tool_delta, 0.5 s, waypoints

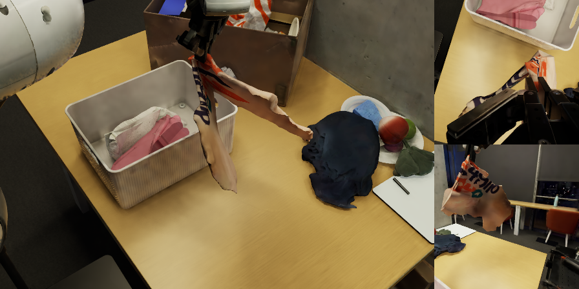R -26 464 668, -12 96 24, 54 -14 83, 9. Camera 959, 0 72 69, 100 0 0

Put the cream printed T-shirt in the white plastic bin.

R688579584499516467491
